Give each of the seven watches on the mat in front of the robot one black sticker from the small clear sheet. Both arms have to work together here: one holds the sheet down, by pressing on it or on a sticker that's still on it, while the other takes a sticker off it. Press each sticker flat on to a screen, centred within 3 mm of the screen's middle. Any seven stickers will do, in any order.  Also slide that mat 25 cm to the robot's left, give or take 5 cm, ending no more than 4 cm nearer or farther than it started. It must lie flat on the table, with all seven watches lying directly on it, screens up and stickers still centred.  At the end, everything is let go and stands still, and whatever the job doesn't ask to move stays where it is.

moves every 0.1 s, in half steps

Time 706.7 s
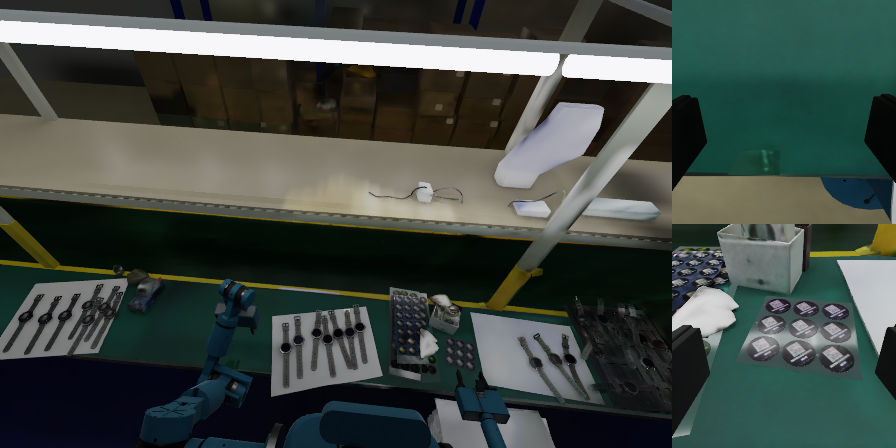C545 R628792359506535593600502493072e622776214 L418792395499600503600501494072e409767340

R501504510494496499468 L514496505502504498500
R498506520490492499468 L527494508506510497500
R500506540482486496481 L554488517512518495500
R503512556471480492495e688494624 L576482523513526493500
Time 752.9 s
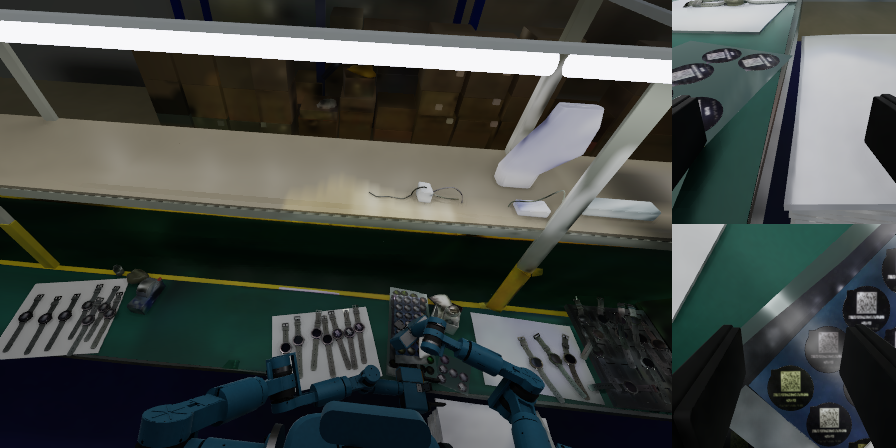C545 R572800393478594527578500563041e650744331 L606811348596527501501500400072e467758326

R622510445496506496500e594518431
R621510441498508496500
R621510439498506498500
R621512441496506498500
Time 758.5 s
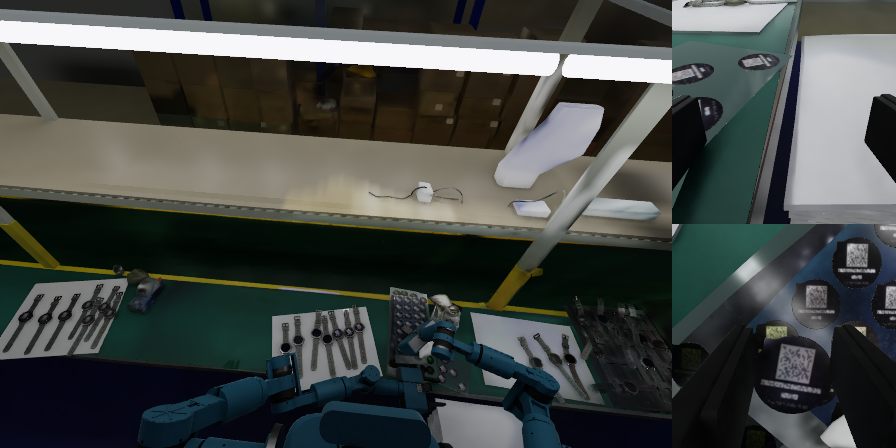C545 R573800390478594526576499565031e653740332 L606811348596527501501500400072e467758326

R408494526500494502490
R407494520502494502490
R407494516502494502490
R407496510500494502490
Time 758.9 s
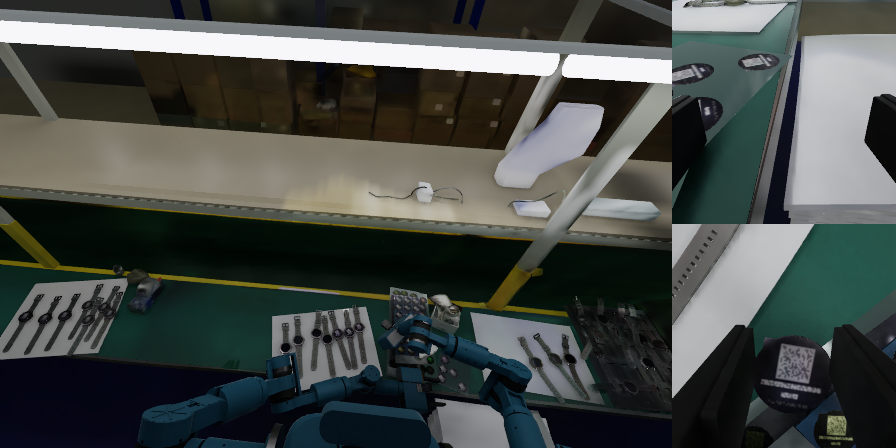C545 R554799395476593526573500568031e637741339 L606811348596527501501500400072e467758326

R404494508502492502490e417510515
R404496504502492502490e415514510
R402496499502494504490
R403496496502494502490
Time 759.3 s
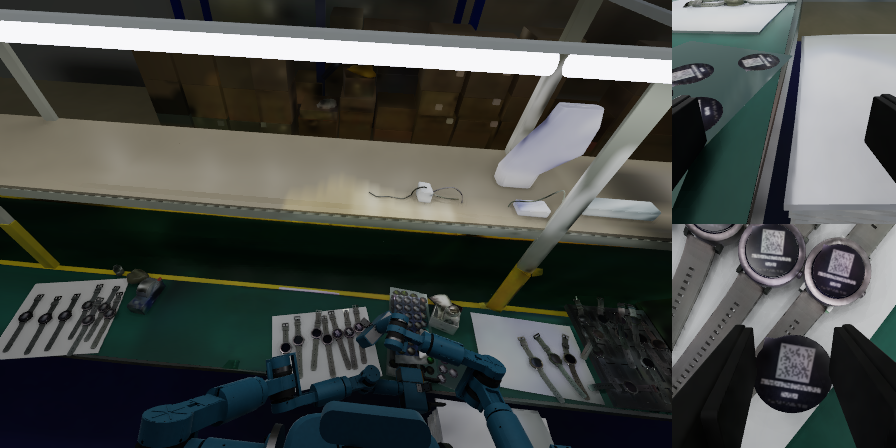C545 R533798396473593526570500572031e619741342 L606811348596527501501500400072e467758326

R407496494502494502490
R405496494502494502490
R407498494502492502490
R411496494502492502490
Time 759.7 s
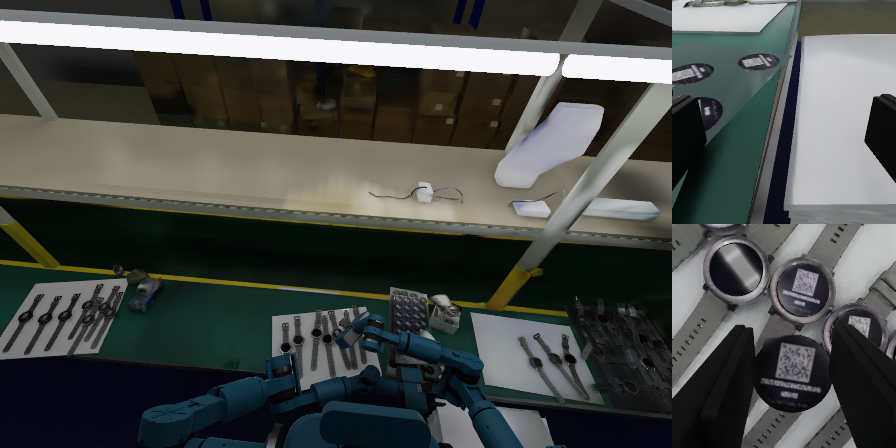C545 R513798395471592527566500575031e603739343 L606811348596527501501500400072e467758326

R419498495
R438506499500496500490
R454516504
R473522508
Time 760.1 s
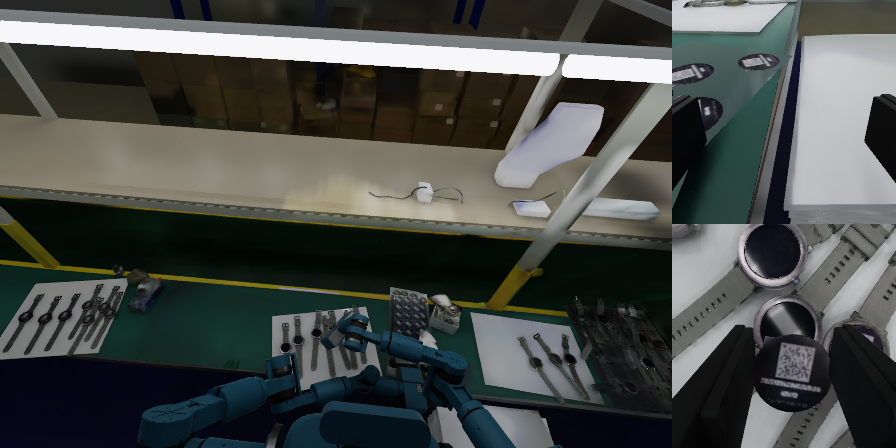C545 R501800396470592526565500576031e591737342 L606811348596527501501500400072e467758326

R481524510
R491518507
R494510503e498490504
R494508503e501486508
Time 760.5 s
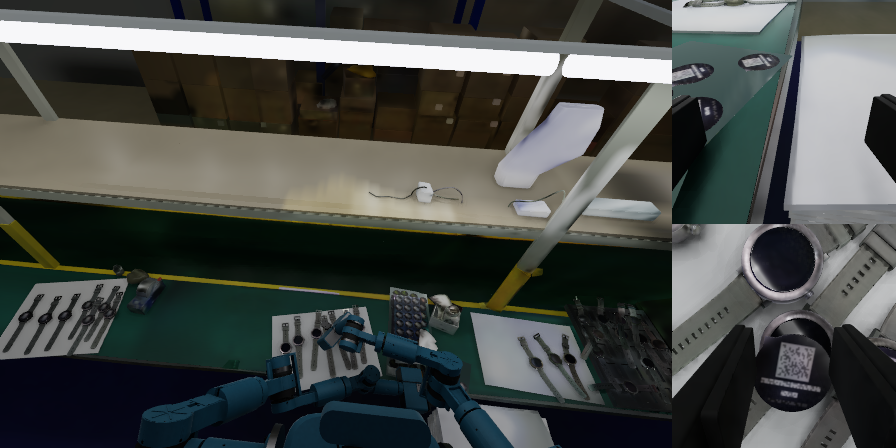C545 R498804396470592526564500577031e588736341 L606811348596527501501500400072e467758326

R497508506
R498504504
hold
hold
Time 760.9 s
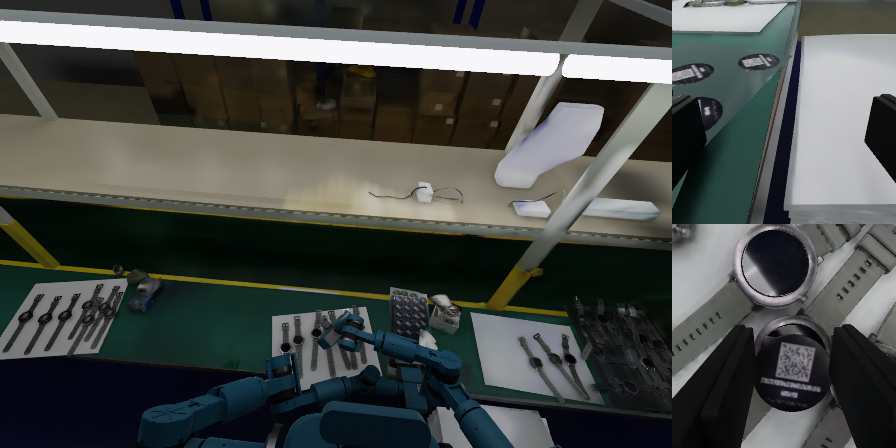C545 R498804397470592526565500576031e588735342 L606811348596527501501500400072e467758326

hold
R498504502502500502509
R498508502
R498508504
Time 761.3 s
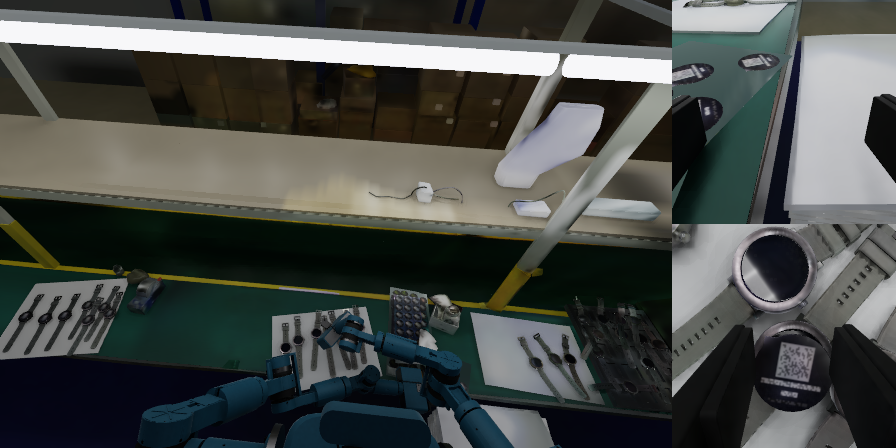C545 R498805398469591527565499576032e588735342 L606811348596527501501500400072e467758326

R498508504
R498510502e496488504
R500512500e499488506
R502512504
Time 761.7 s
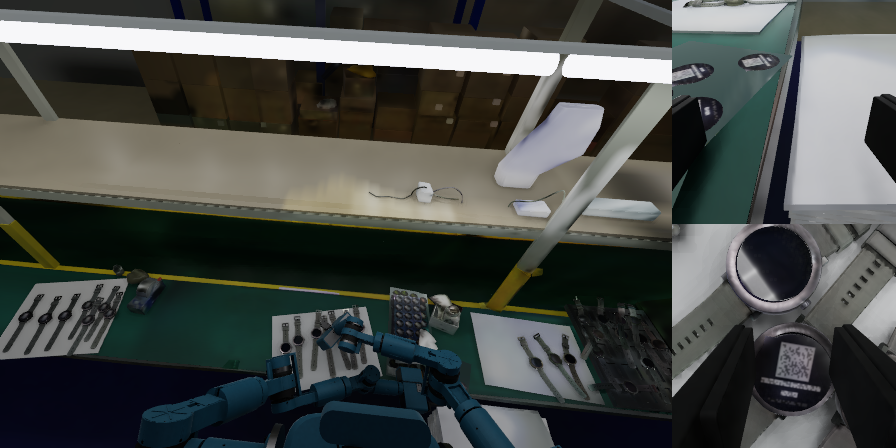C545 R498808398469591527565499576032e587735342 L606811348596527501501500400072e467758326

R500514502
R502512500
R500510498
R500504500500500498514
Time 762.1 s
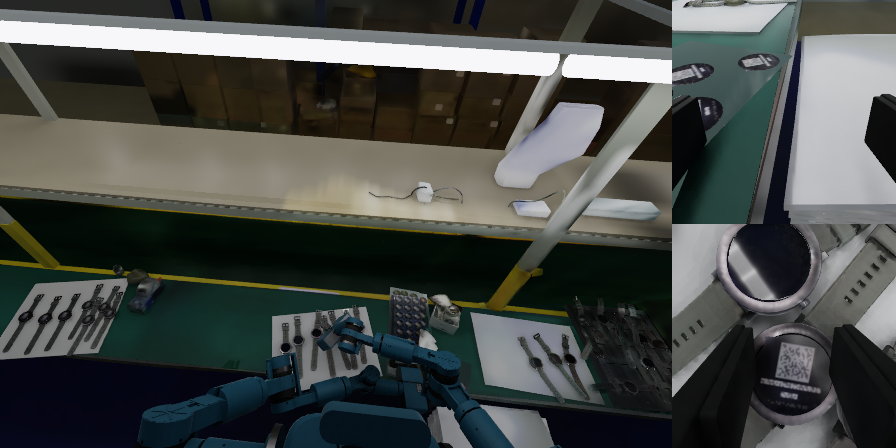C545 R498809399469591527565499576036e587735341 L606811348596527501501500400072e467758326

R502502500500500498509e498492504
hold
hold
hold
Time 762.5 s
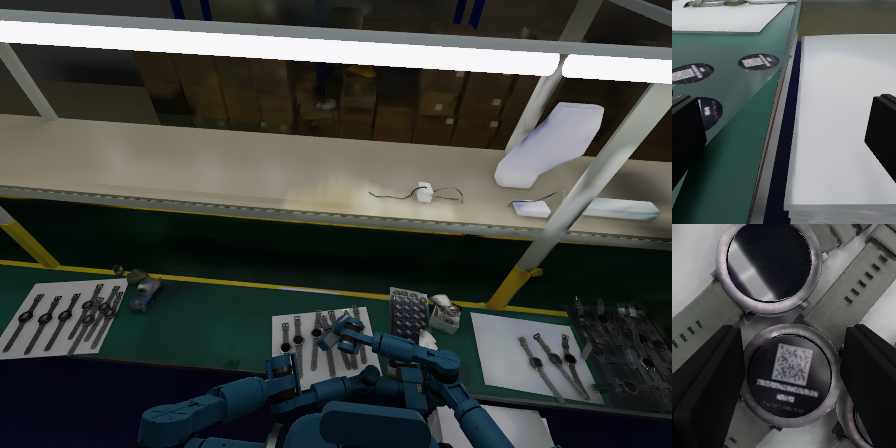C545 R498809399470591527564499576041e587734342 L606811348596527501501500400072e467758326

hold
hold
R500486500
R500474500
R500470502
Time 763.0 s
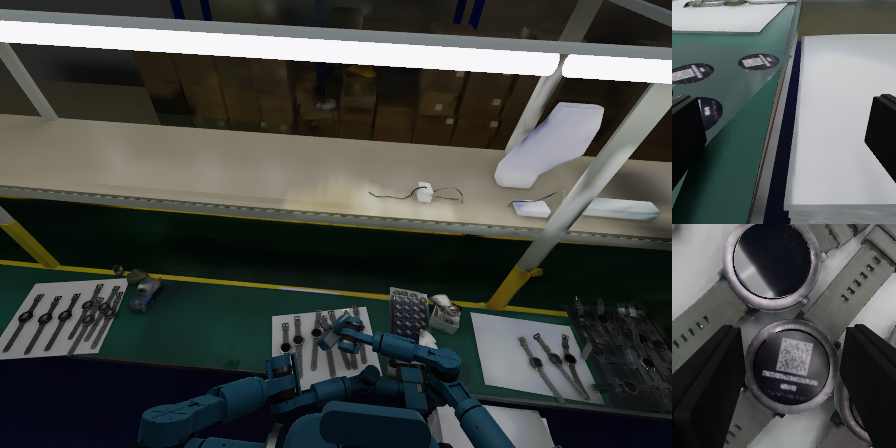C545 R498807398470592527564499576041e587733343 L606811348596527501501500400072e467758326

R500470502
R498482502
R498494502
hold
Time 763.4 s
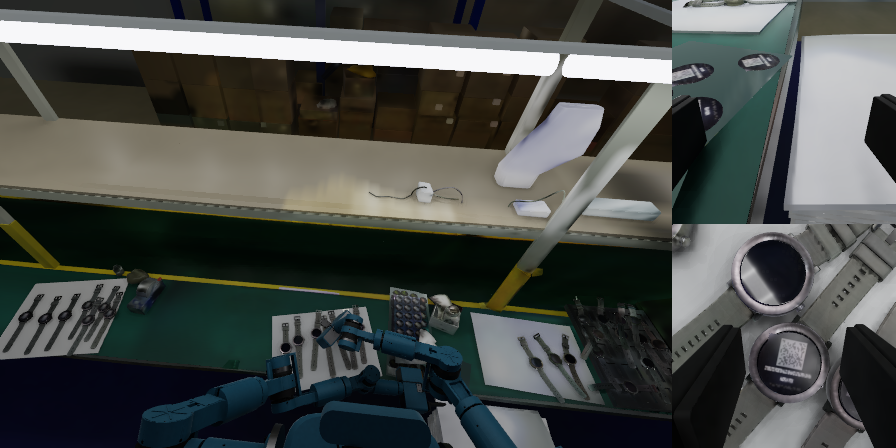C545 R498804398470592527564499576041e589731344 L606811348596527501501500400072e467758326

hold
R512490501
R526478504
R560480503498504500500
R590486500498506500500
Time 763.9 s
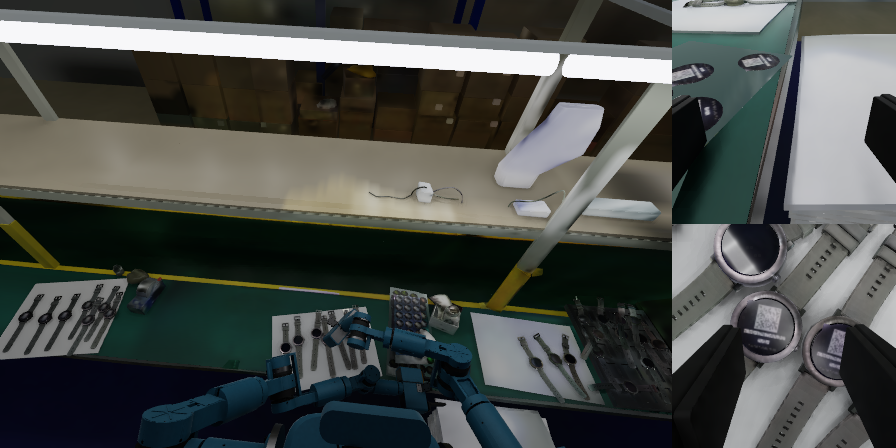C545 R507800398470592526566500575041e598732345 L606811348596527501501500400072e467758326

R619492502498508498500
R636498498496510496500e609544486
R638500498498510496500e606552475
R636502492496512498500
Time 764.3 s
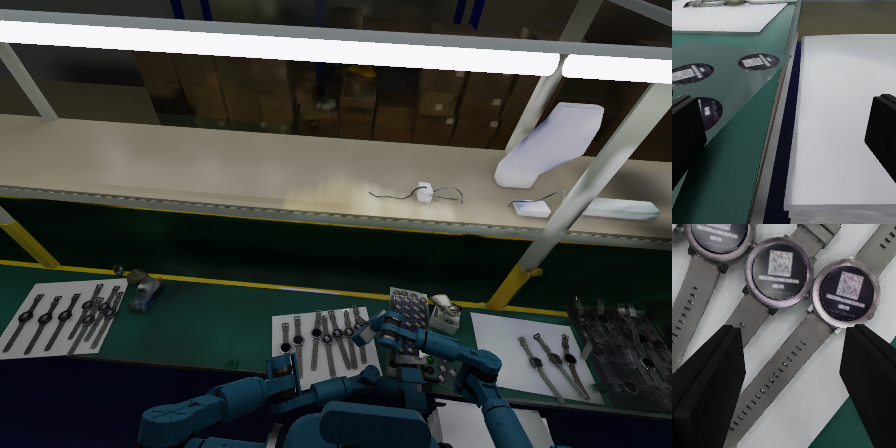C545 R535799397475593527571499571041e621738343 L606811348596527501501500400072e467758326

R638502492496512498500
R638504492498510498500
R639506486498510496500e600526453
R639506484496510496500e596524447
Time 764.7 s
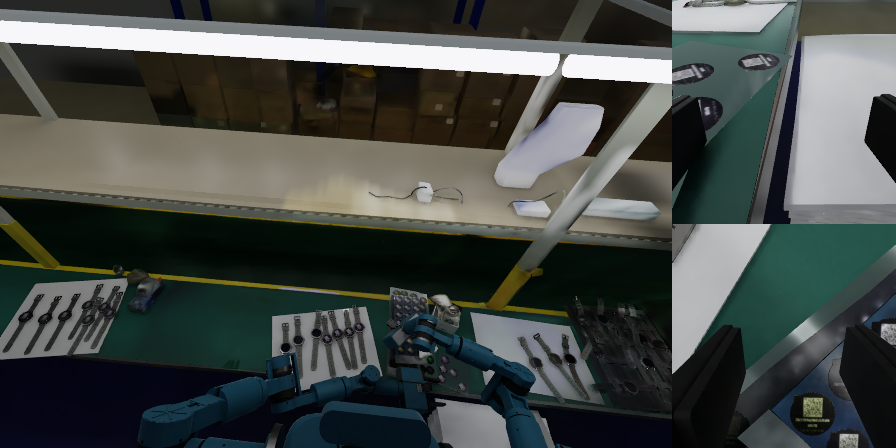C545 R565799395478594526576499565041e644742335 L606811348596527501501500400072e467758326

R635508478496510498500
R639508478498512498500
R638512472498512496500
R636514468498510496500
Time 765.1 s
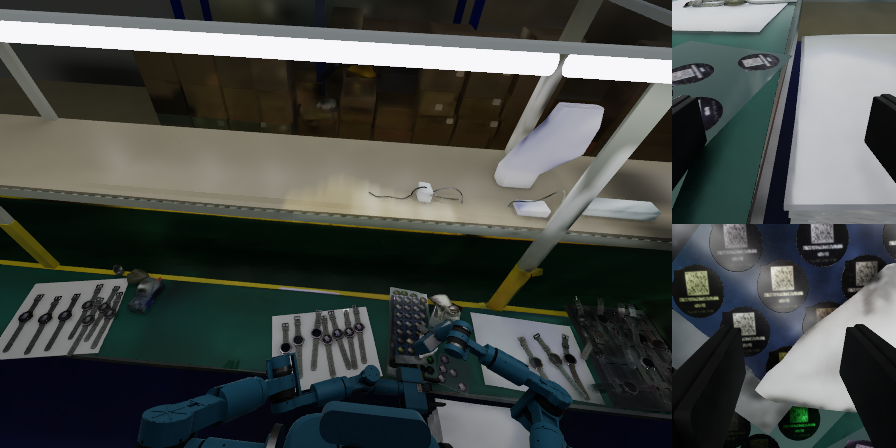C545 R595801389482595526581499559041e664743323 L606811348596527501501500400072e467758326

R619516463496508498500
R603516461496508498500
R572520472498506498500
R547526482500504498500
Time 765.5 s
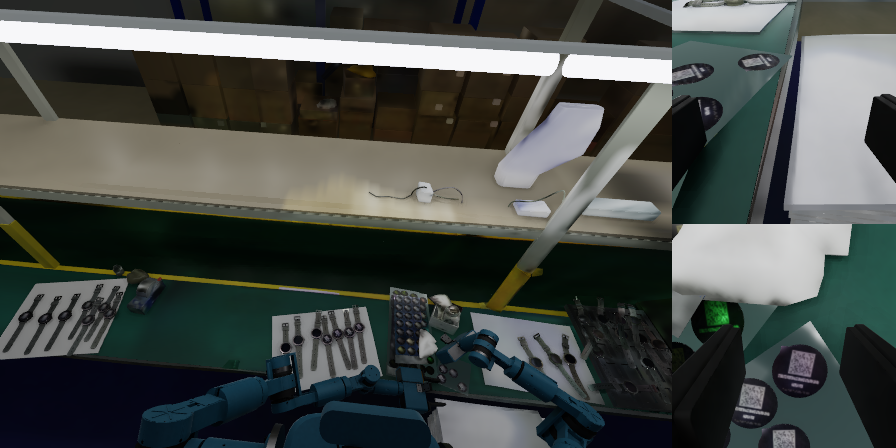C545 R613806382484596524583500555041e677742311 L606811348596527501501500400072e467758326

R523530490e523482486
R510532495e516480499
R506520499
R502512498
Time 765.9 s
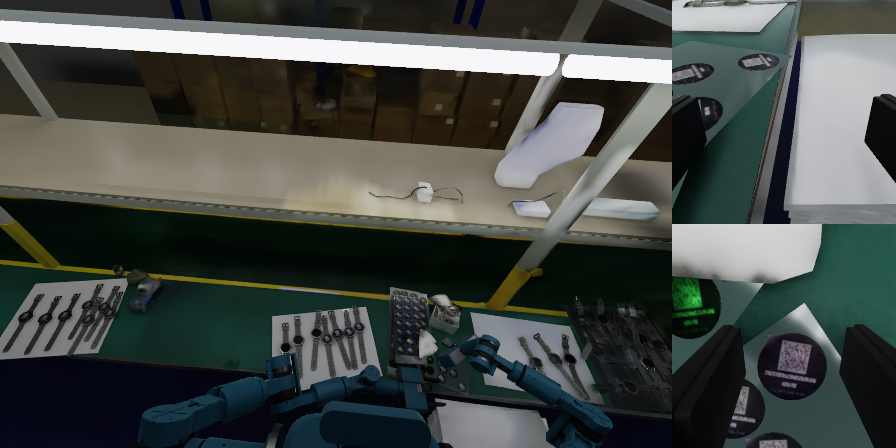C545 R615810381484596525584499555041e680741309 L606811348596527501501500400072e467758326

R500506500
Re505490506
Re505488506
hold
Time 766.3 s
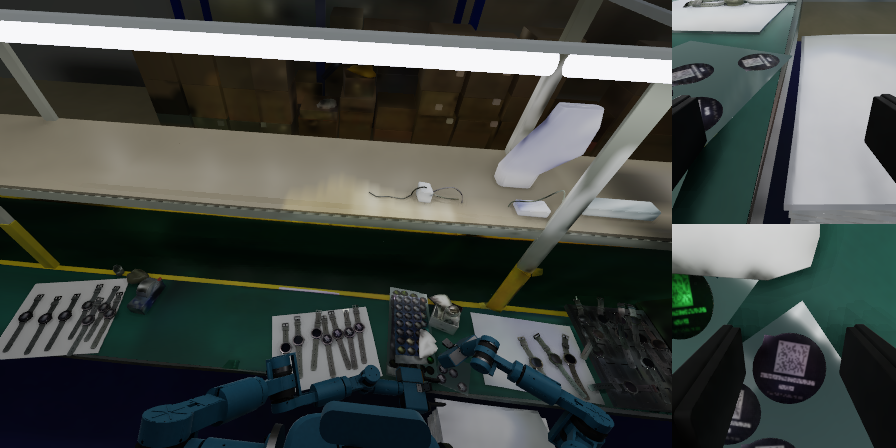C545 R616811381485596525584499555041e680740309 L606811348596527501501500400072e467758326

hold
hold
R500506496
R501514494
R502514496
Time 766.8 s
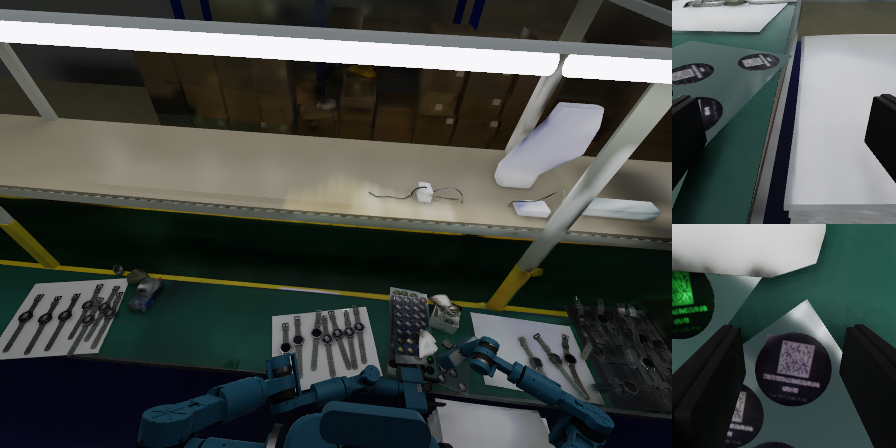C545 R615812381484596525584499555041e680740308 L606811348596527501501500400072e467758326

R502512498e505486506
R500508500500500500483e505484508
R504502502500500498483
R502500500500500500492
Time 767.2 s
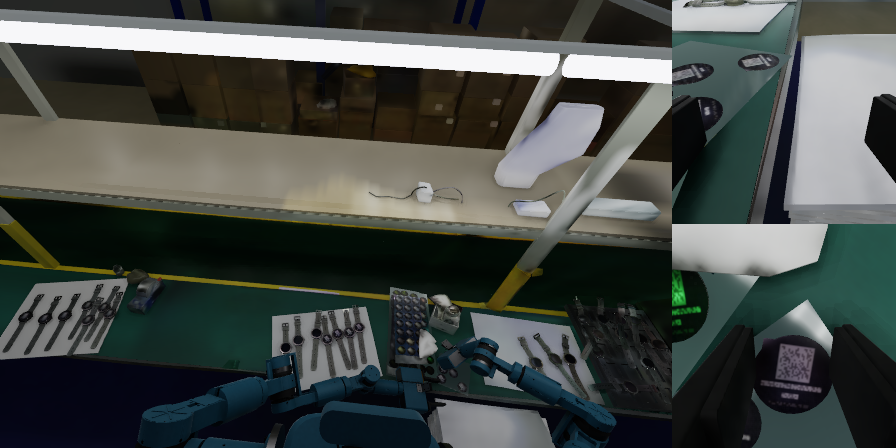C545 R615813381484595526584499555031e681738309 L606811348596527501501500400072e467758326

R500500498500500500493
R500500500500500500493
R500494504
R501490506
R498482504
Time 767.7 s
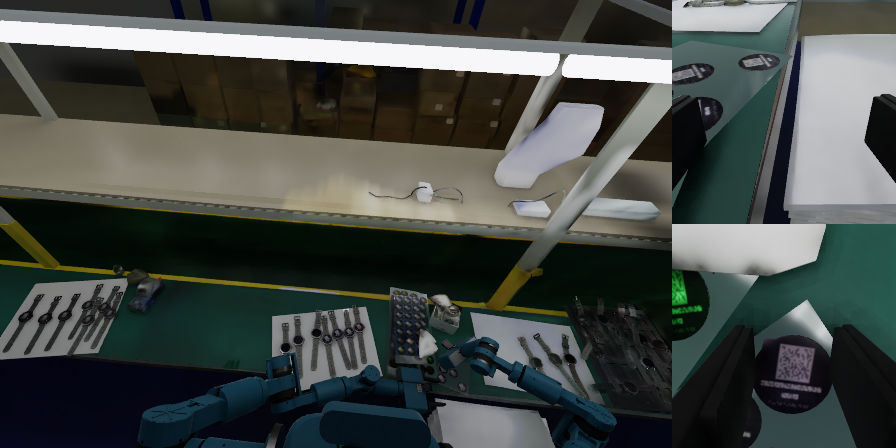C545 R616813381485596525584499555031e681738309 L606811348596527501501500400072e467758326

R498474502
R505472510
R505472516
R505484510
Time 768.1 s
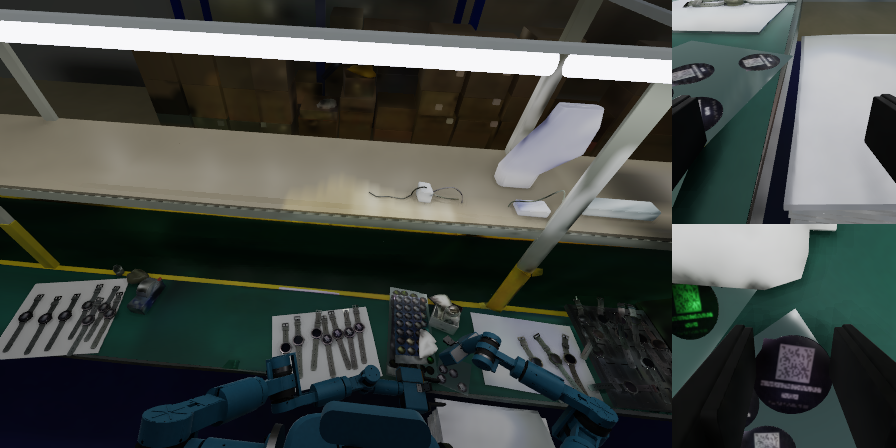C545 R616808382484596525584499555031e681735311 L606811348596527501501500400072e467758326

R502496502
hold
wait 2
R491488511
R484478521
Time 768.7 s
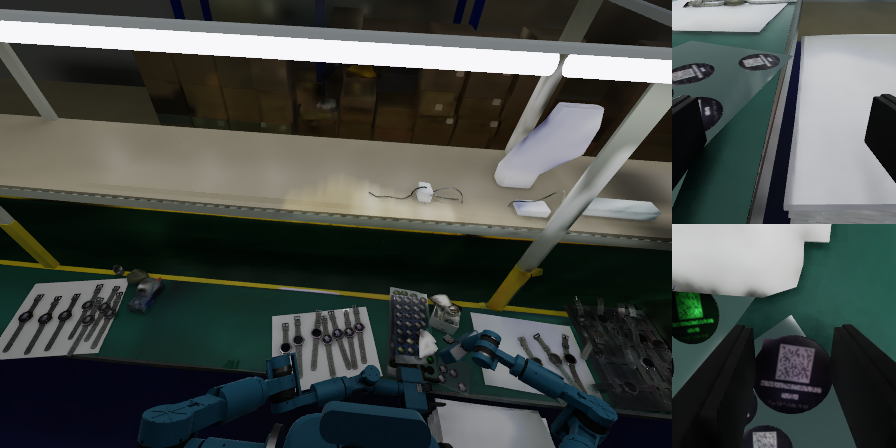C545 R615806384485596524584499555031e680735313 L606811348596527501501500400072e467758326

R447476533502496502490
R413480538504494504490
R389484534504492504490
R376486529504490504490
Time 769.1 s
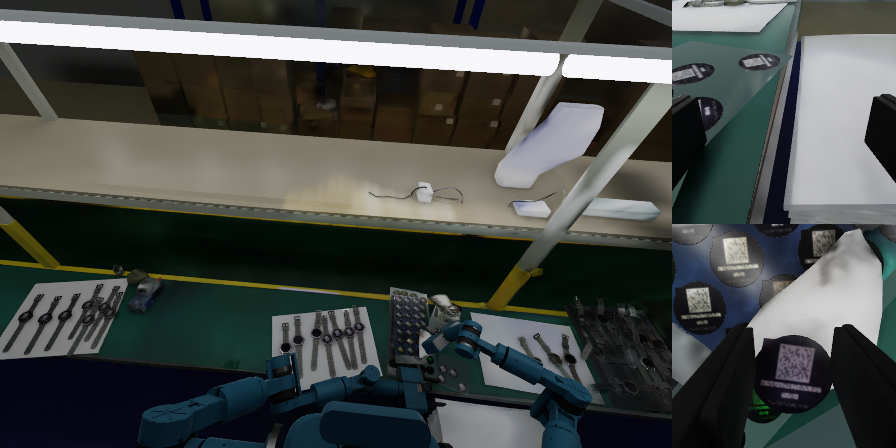C545 R596801391481595526581500558031e668736324 L606811348596527501501500400072e467758326

R370488525505490506490e408530552
R369490520505492506490e404534545
R365492514505492506490
R367492512504490504490
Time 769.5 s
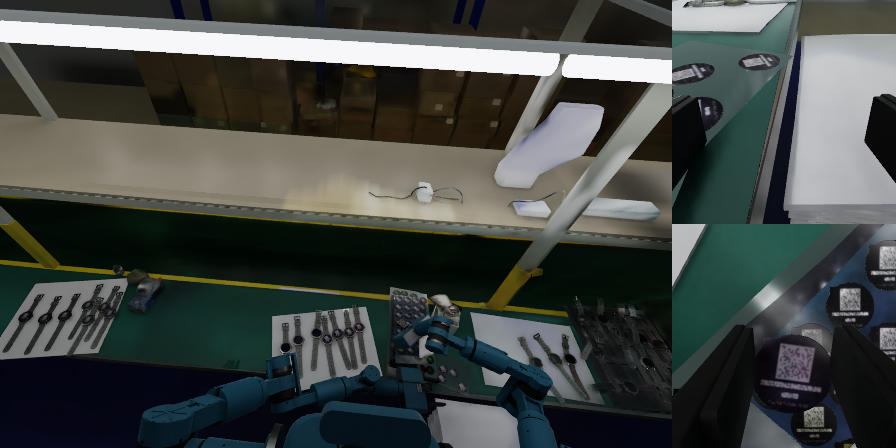C545 R568800396476593528577500563031e649740334 L606811348596527501501500400072e467758326

R368494510504490504490
R368492510505490506490e396518523
R368494508505490506490e391520516
R364496502505490506490
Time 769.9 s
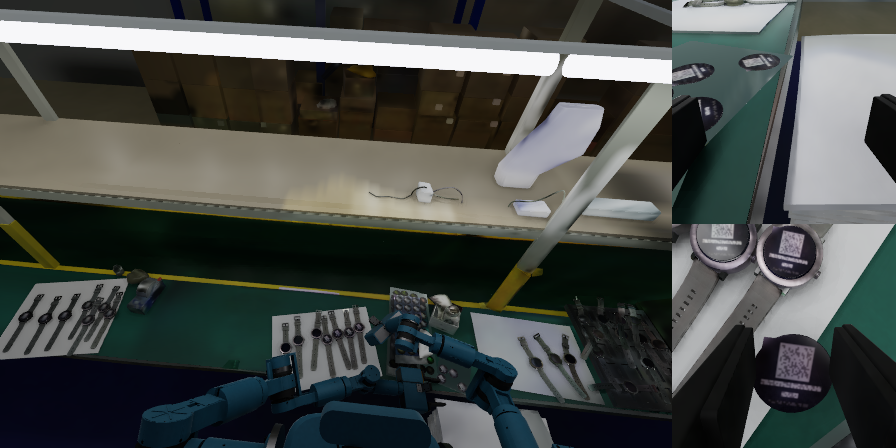C545 R540798398471591530573501569031e627742340 L606811348596527501501500400072e467758326

R366496502504490504490
R368496502504490504490
R368494502507490505490
R370496501507490505490e389488496
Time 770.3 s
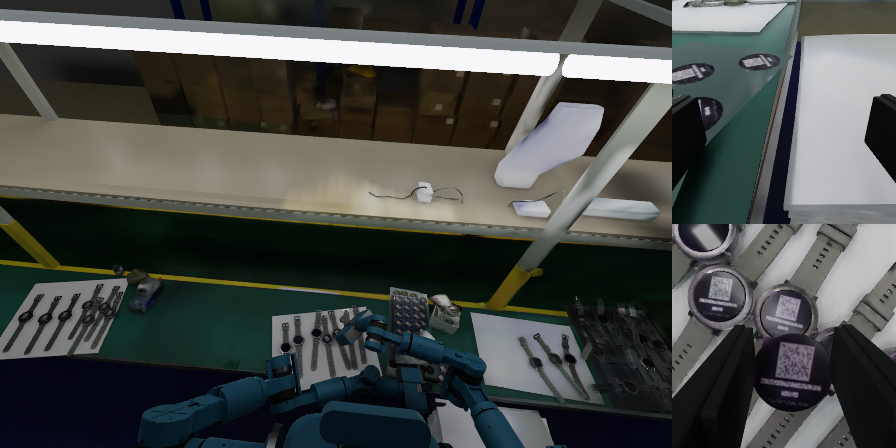C545 R511798400466589531568500574031e605740342 L606811348596527501501500400072e467758326

R386496502504492504490
R398494499502492502490
R428506504502494502490
R450514506
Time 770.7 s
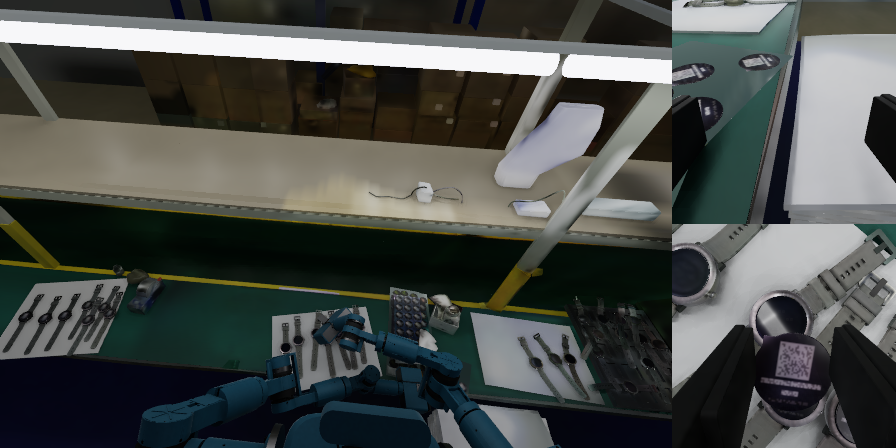C545 R493798401463587532564500577031e587736341 L606811348596527501501500400072e467758326

R471522511
R479526510e476482500
R489520507e489480507
R497508508
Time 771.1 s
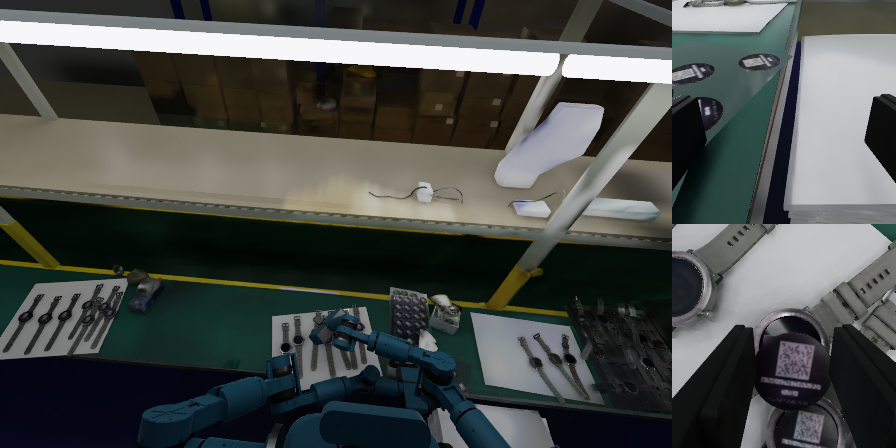C545 R489803403463587531564500577031e582734340 L606811348596527501501500400072e467758326

R496506504
R494508503
R496504500
Re505492506
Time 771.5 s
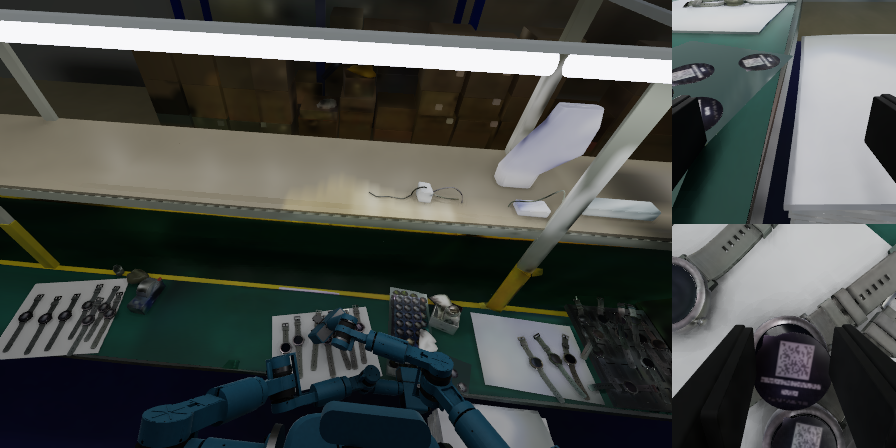C545 R488804403463587532564500577031e581733340 L606811348596527501501500400072e467758326

Re505492508
hold
hold
hold
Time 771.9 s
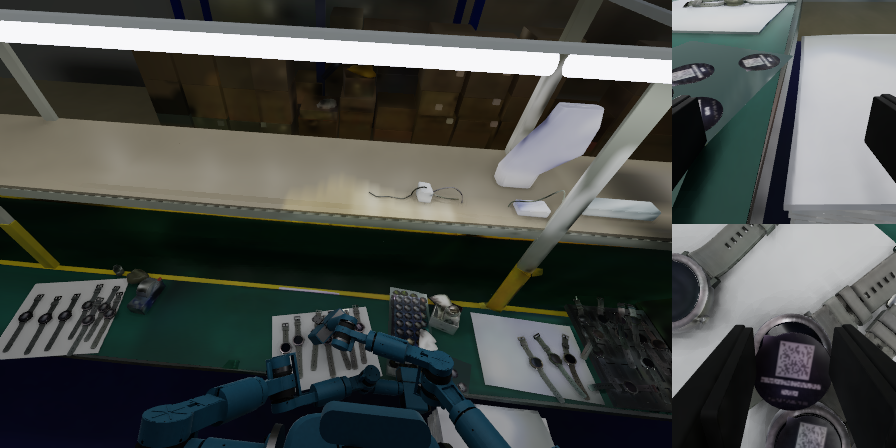C545 R488804403463587532564500577031e581733340 L606811348596527501501500400072e467758326

R498504502500500500509
R494506505
R495506507
R493506507
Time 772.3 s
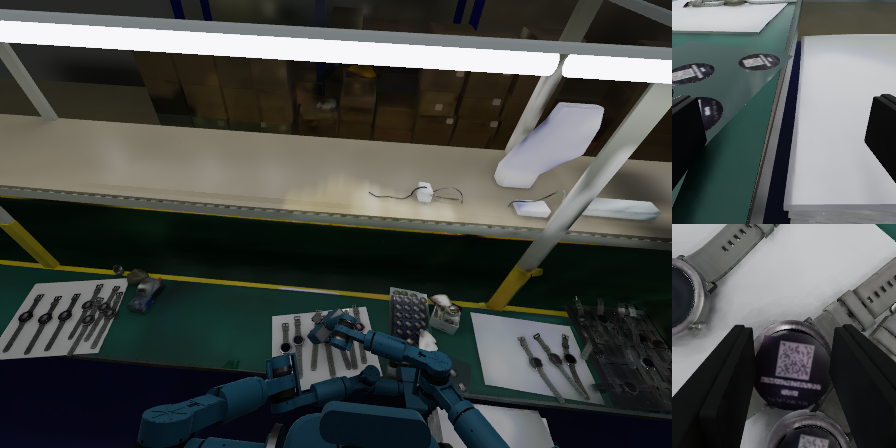C545 R487805404462587531564500577032e579732340 L606811348596527501501500400072e467758326

R496510502
R502512504
R500514500
R500514500
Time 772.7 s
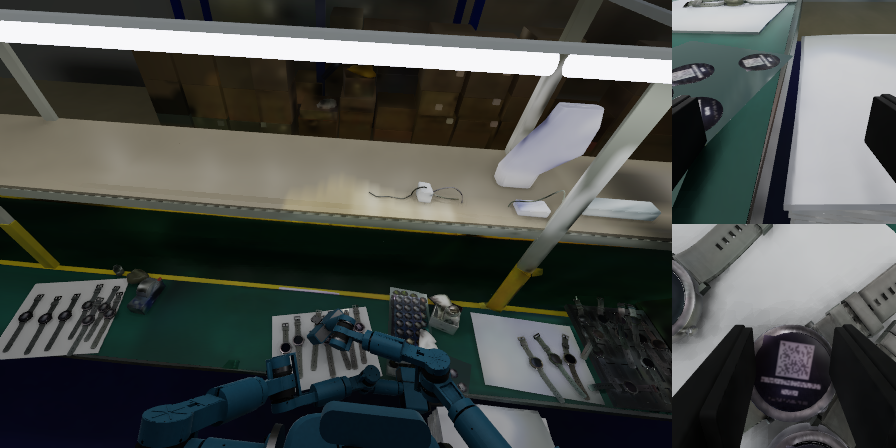C545 R487808405462587532564500577032e578730341 L606811348596527501501500400072e467758326

R500512500
R500508500
R502504500500500500514
R502502502500500500509
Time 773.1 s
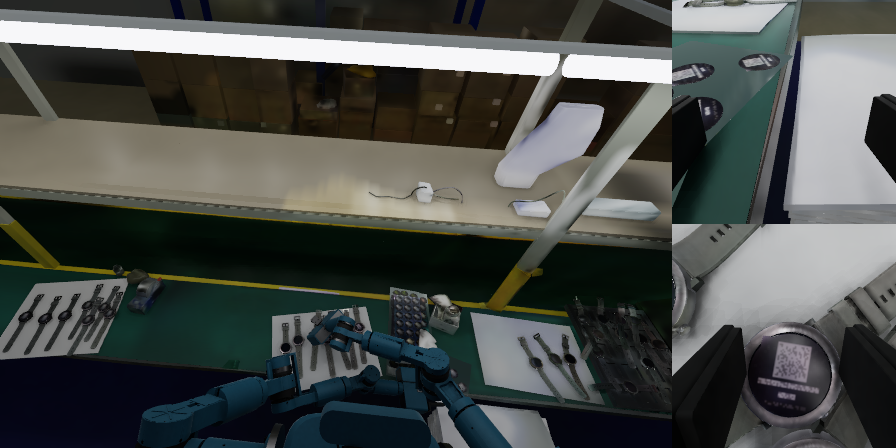C545 R487809405462587532564500577041e578729341 L606811348596527501501500400072e467758326

hold
hold
hold
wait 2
R500486500
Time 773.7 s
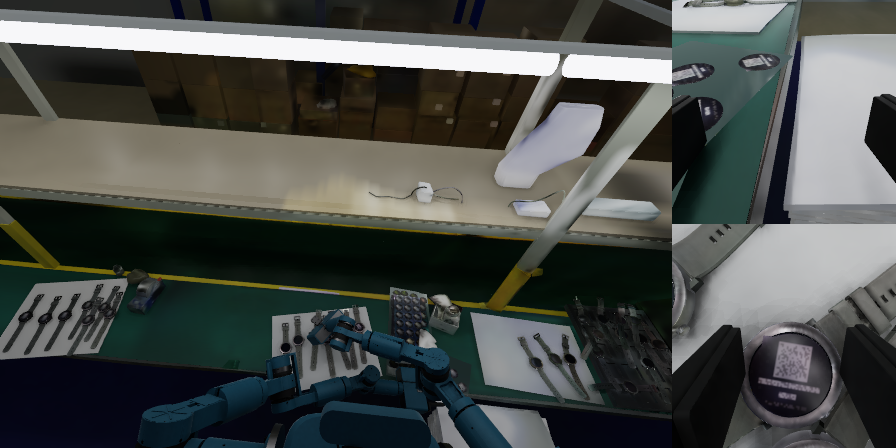C545 R487809405462587532564500577041e578729341 L606811348596527501501500400072e467758326

R500474500
R500470500
R500470500
R500482502e504502502
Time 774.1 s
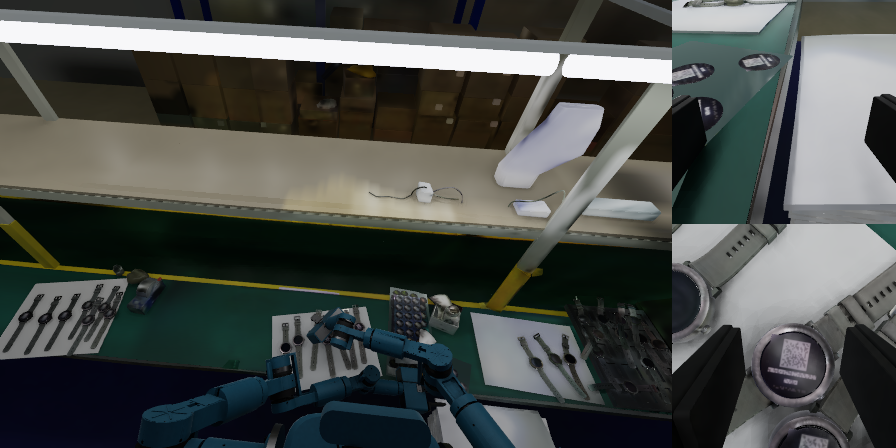C545 R487803405463587532564499577041e579726343 L606811348596527501501500400072e467758326

R500494502e500508496
hold
hold
hold
R512490501
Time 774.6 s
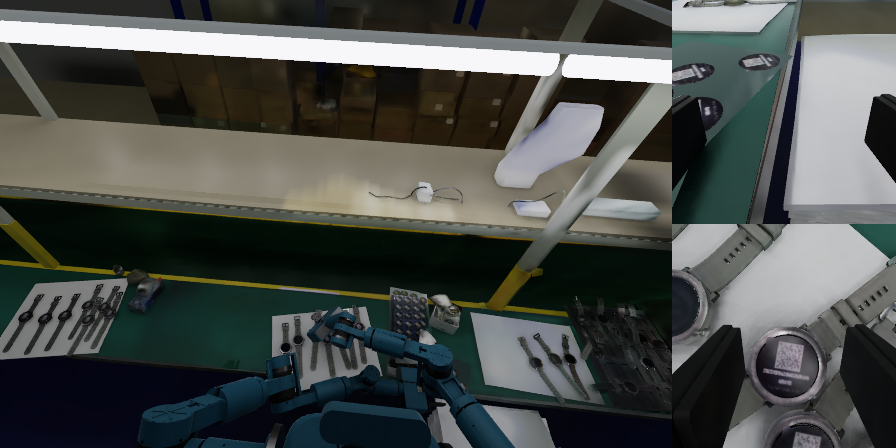C545 R487803404463587531564500577041e581727343 L606811348596527501501500400072e467758326

R524478504
R558482503500504498500
R588486496498506498500
R616494494498508498500e613540508
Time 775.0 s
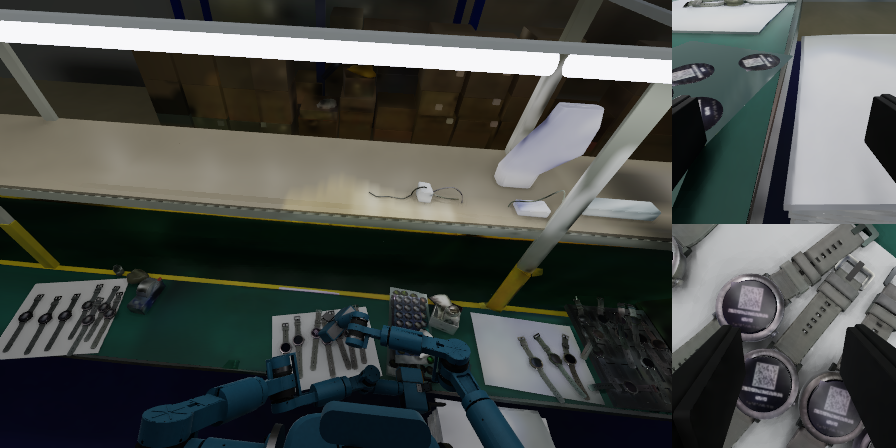C545 R502799404465588532566499575041e596728347 L606811348596527501501500400072e467758326

R632498492498510496500e620554493
R633502488494510497500
R635500488496510498500
R635500486498510498500e610544468
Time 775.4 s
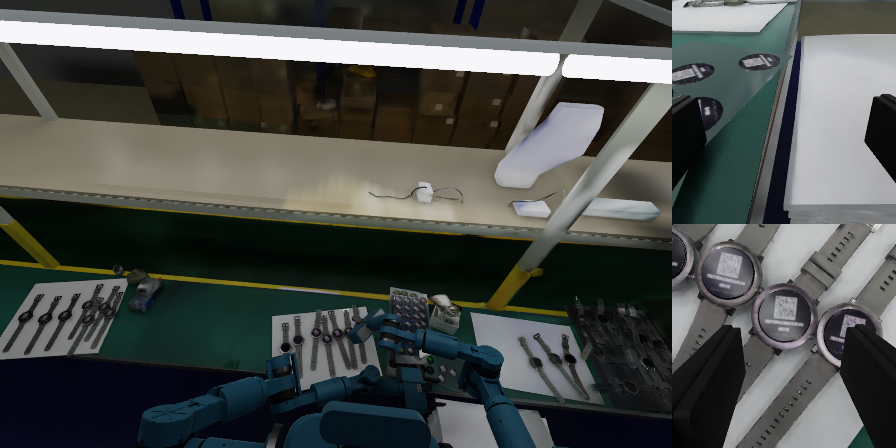C545 R531798401469590532571499570041e622735345 L606811348596527501501500400072e467758326

R635502484496510496500e599548459
R632506476494512499500
R634504474496510496500
R632506468496510496500
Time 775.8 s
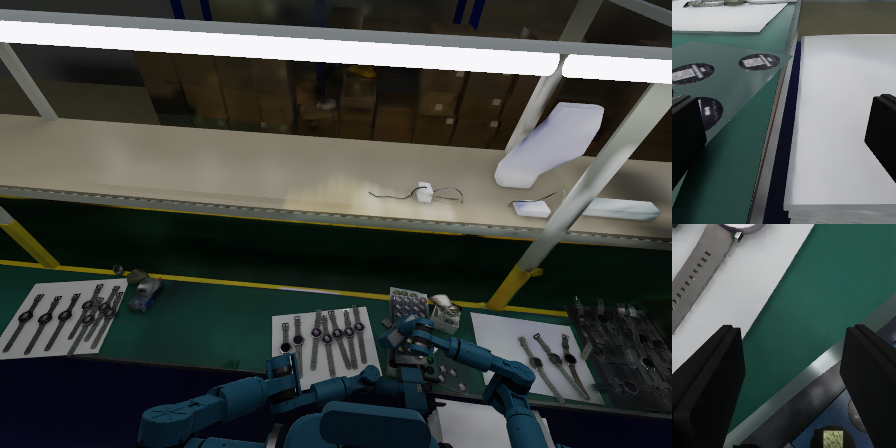C545 R559799396474591531576500565041e644742335 L606811348596527501501500400072e467758326

R629506463496510496500e593526438
R628508453496510496500e590526430
R626510447496510498500
R626512445498510496500
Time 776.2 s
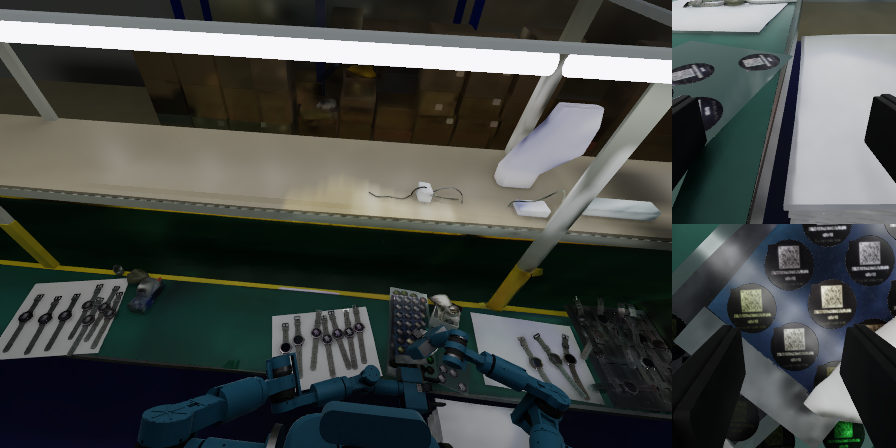C545 R586801385478593530580500559041e664745321 L606811348596527501501500400072e467758326

R624514445498510496500
R608516446496508496500
R596518451496508496500
R563522464498506498500
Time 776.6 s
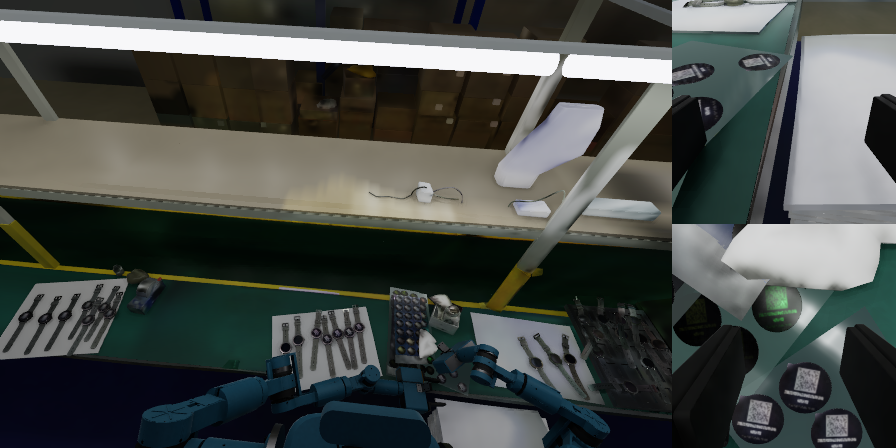C545 R608804374482594529584499555041e679744306 L606811348596527501501500400072e467758326

R540526476
R521528488
R510530495
R502522498
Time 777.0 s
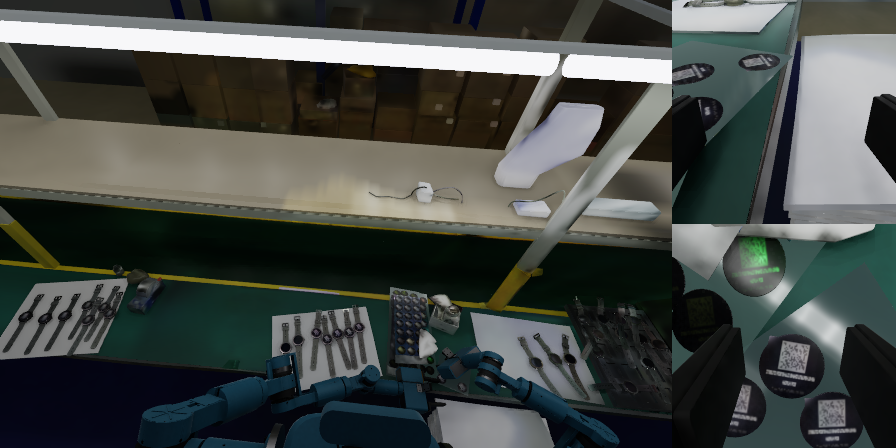C545 R612809372482594529584499554041e682745301 L606811348596527501501500400072e467758326

R500514498
R500506500e507488505
Re507488505
R504500502
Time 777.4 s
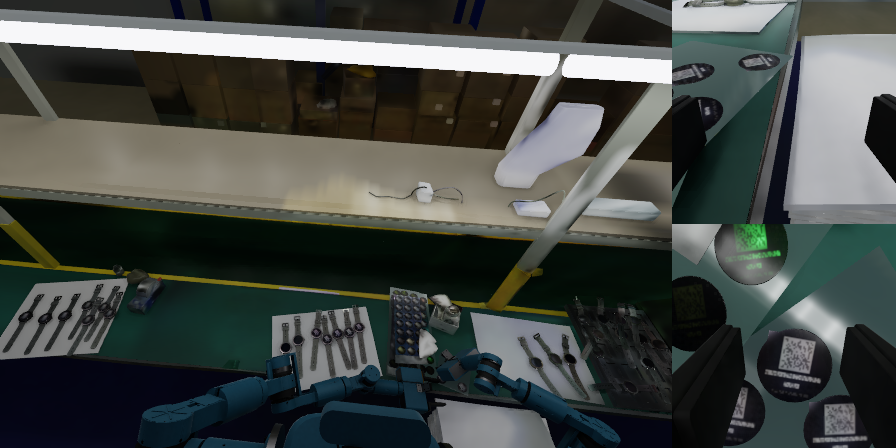C545 R612812371482594529584499554041e682744301 L606811348596527501501500400072e467758326

hold
hold
R502508500
R502516500
R502514498
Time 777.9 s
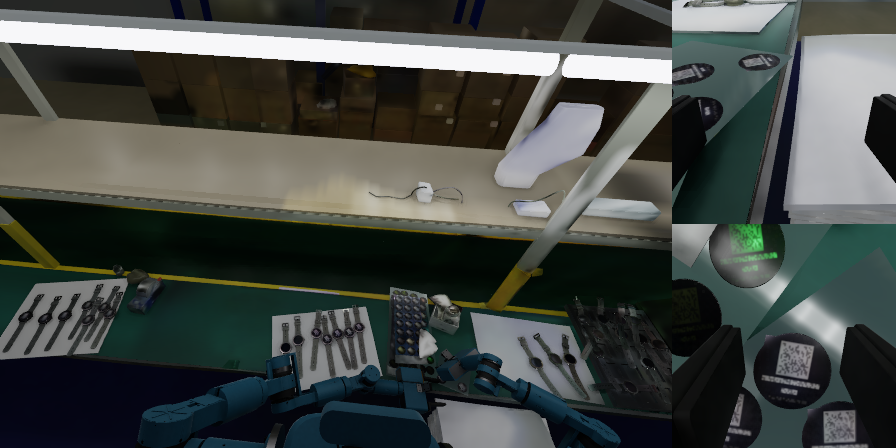C545 R612813372482594529584499554041e682744300 L606811348596527501501500400072e467758326

R500512498
R500506500500500500482
R500500500500500500482e505490506
R500502500500500500492e505490506
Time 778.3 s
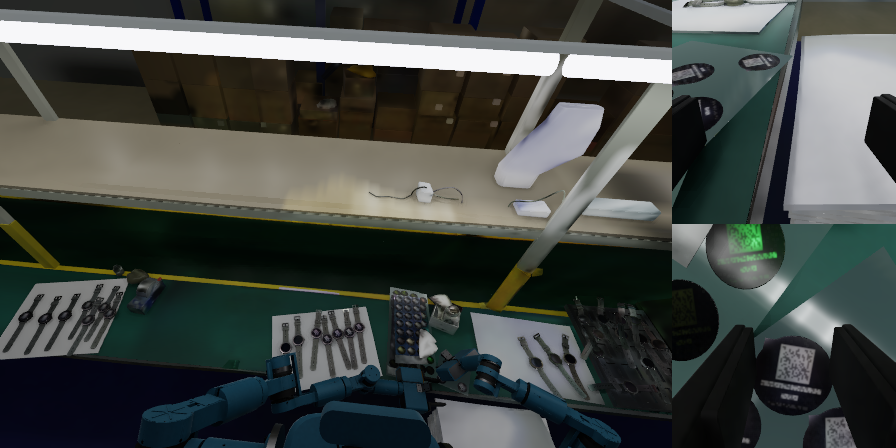C545 R612813372482594530584499554031e683744300 L606811348596527501501500400072e467758326

R502500502500500500493
R502500500500500500493
R500496504
R501490508
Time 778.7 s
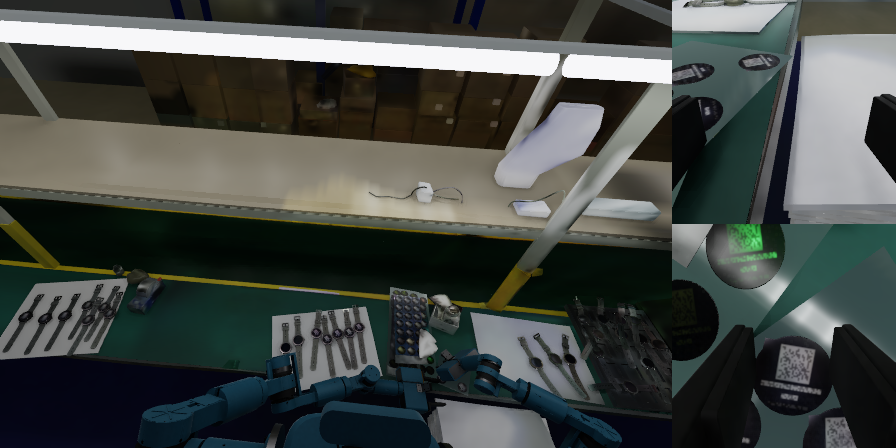C545 R612813372482594529584500554031e683743301 L606811348596527501501500400072e467758326

R501482506
R500476502
R503472508
R507472515
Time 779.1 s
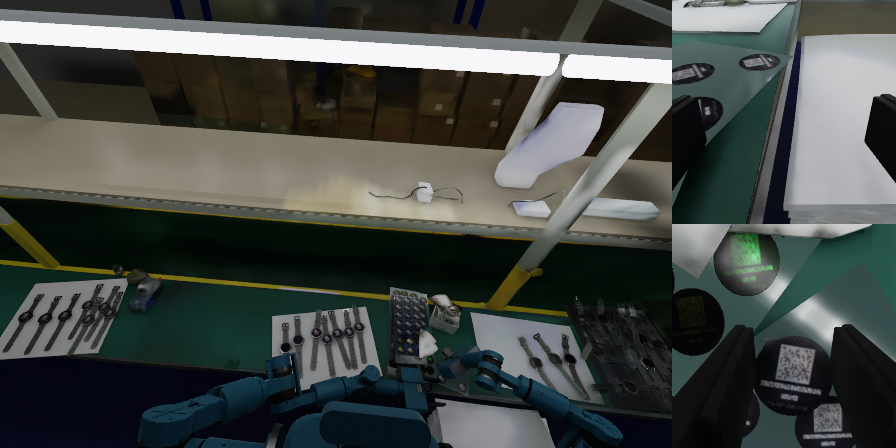C545 R612809373482594529584500554031e683741302 L606811348596527501501500400072e467758326

R505484510e505482512
R502496502e505488508
hold
hold
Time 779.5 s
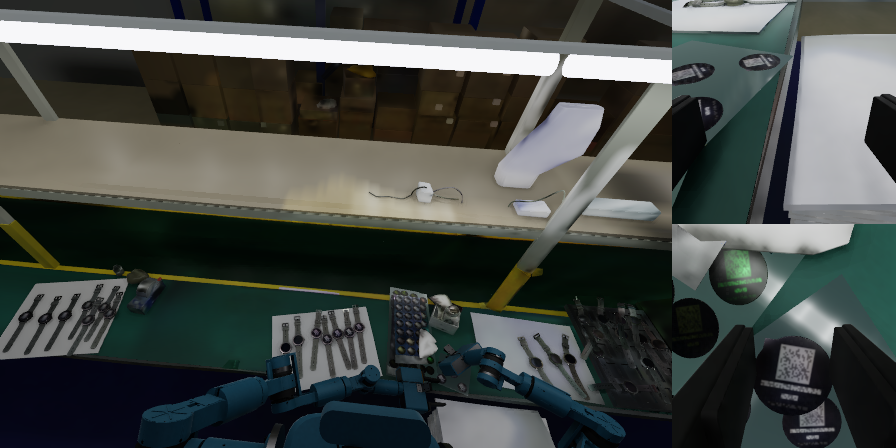C545 R613807374482594529584499554031e684739304 L606811348596527501501500400072e467758326

hold
R493488511
R486478521
R458478530502496502490
R435480534504494504490
